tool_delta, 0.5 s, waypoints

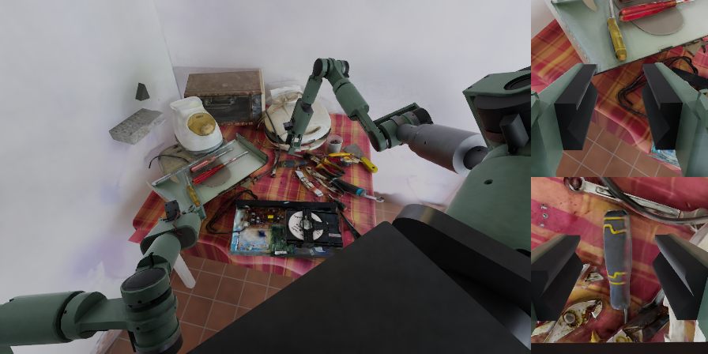R 98 688 782, -23 97 -3, -13 0 99, 45. L -204 540 361, -16 64 76, 95 -11 29, 29. Base. Head -32 48. Camera 804, 0 75 67, 100 0 0

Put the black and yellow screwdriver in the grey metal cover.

R493501532501501497502 L500500500500500500502 B500500500
